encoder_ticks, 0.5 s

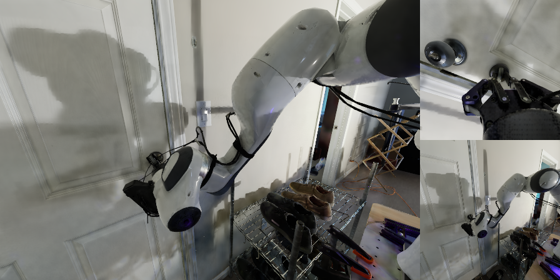R joints 46 43 -1 -95 -122 115 -149, 692 449 252, 100 -9 1, 3 43 90, 30. Camera 142 553 476, 79 -55 -26, -57 -82 -4
2571,2536,2036,972,658,3360,356,30

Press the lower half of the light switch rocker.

2568,2303,2061,714,733,3357,662,21
